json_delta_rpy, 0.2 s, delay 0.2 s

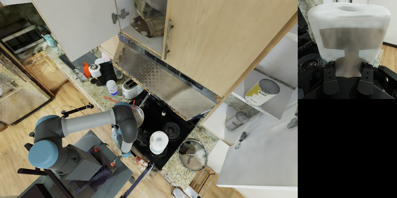R 492 -257 212, 41 -80 -43, -89 -45 0, 41. Camera 228 -460 1444, 40 34 -85, 64 -76 0

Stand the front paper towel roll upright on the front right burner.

{"arm": {"position": {"x": 0.4, "y": -0.3, "z": -2.0}, "rotation": {"roll": -0.1, "pitch": -0.1, "yaw": 0.0}, "grip": 0.02}}
